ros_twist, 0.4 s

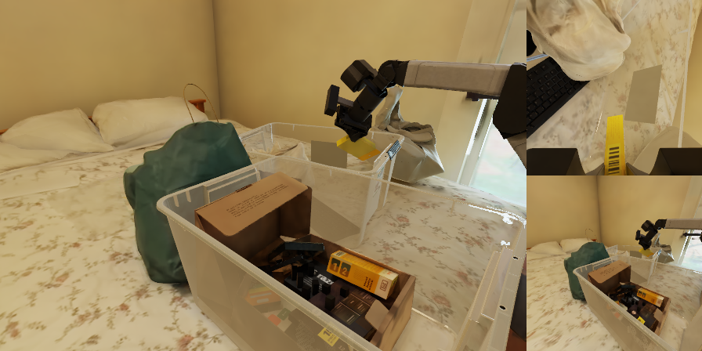R 544 -21 193, 60 -25 -75, 43 -70 58, 21. Camera 107 766 449, 67 -61 -42, -67 -74 0

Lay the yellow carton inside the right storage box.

twist: {linear: {x: 0.027, y: -0.024, z: -0.137}, angular: {x: 0.01, y: 0.23, z: 0.00}}
gripper: {position: 0.016}
